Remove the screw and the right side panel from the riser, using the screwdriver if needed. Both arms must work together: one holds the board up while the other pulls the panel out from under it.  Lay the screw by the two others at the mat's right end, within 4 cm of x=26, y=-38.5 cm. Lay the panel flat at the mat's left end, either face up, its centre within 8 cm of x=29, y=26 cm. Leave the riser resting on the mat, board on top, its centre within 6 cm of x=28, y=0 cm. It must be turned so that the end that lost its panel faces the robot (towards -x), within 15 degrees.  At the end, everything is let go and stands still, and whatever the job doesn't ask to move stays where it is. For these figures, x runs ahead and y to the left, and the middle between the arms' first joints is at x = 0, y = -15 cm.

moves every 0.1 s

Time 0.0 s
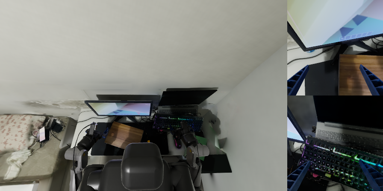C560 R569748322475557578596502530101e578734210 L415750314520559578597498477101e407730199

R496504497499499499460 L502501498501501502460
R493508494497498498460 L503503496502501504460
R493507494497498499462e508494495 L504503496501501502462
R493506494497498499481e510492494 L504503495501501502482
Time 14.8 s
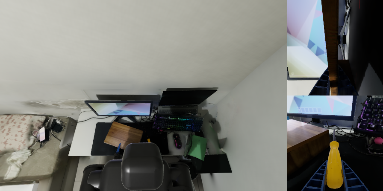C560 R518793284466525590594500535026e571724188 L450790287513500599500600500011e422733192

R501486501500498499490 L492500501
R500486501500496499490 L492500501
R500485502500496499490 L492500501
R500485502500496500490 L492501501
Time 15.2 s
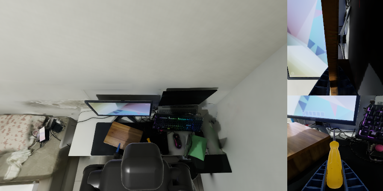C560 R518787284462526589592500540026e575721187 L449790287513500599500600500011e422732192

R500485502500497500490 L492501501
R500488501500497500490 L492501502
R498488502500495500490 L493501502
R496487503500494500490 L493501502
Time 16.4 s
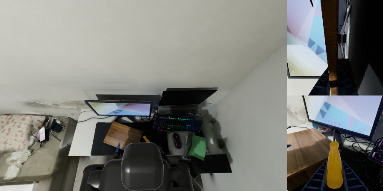C560 R512772288439528574577500563026e592715196 L448790287513499599500600501011e422733193

R495490505499493499490 L495503501
R494489506499492497490 L495503501
R494485508499491497490 L495502501
R494486507499491497490 L495502501
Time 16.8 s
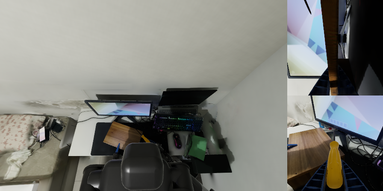C560 R509769290432532566570499572026e598714202 L448790287513499599500600501011e422733193

R496490505500494498490 L495503501
R496490505499494498490 L495503502
R495490506497493496490 L495502501
R494486509498491496490 L495502501
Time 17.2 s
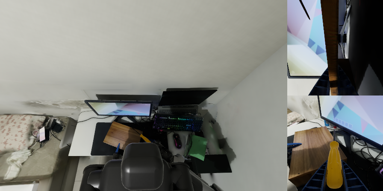C560 R507765292428537558562499578026e602713208 L448790287513499599500600501011e422733193

R493485508498491496490 L495503501
R494486508498491495490 L495503501
R493485509498492495490 L495502501
R494486509498491494490 L495502501
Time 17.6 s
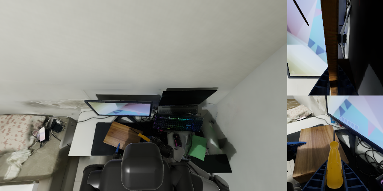C560 R505761294424545547553500585026e606712220 L448790287513499599500600501011e422733193

R494487508498492495490 L495503501
R494487508498492494490 L495503501
R493487508498492492490 L495502501
R493485510499492491490 L495502501
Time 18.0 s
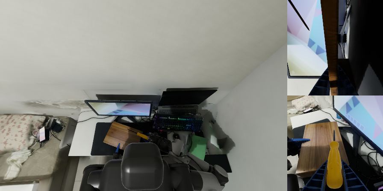C560 R503758296424554537544500590026e608712231 L448790287513499599500600501011e422733193

R495488507500494495490 L495503501
R495489507499494493490 L495503502
R495491507497494489490 L495502501
R492486509499493490490 L495502501
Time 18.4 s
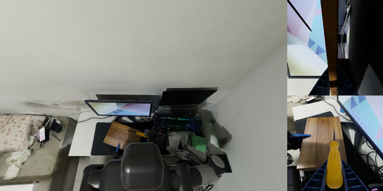C560 R501754299430566528536499593026e606712248 L448790287513499599500600501011e422733193

R491486508499493490490 L495503501
R492488509497493488490e480500550 L495503501
R492488508498493490490 L495502501
R492488509499493491490 L495502501
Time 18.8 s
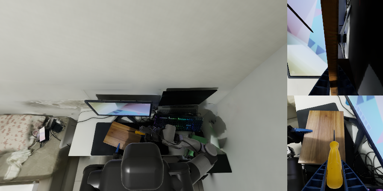C560 R499751301438576520528498596026e600712263 L448790287513499599500600501011e422733193

R494490507498494489490 L495503501e496501504
R493489508498494490490 L495503502e496501504
R494491506499496494490e491475529 L495502501
R495493505499496494490e493470527 L495502501
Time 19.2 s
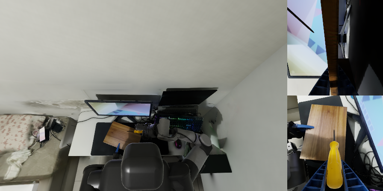C560 R496747303447584512520499598026e592705279 L448790287512499599500600501011e421733193

R499495505499496491490 L495503501
R497493507499496491490 L495503501
R495493504499496493490e485476522 L495502501
R497495503499497495490e492474516 L495502501
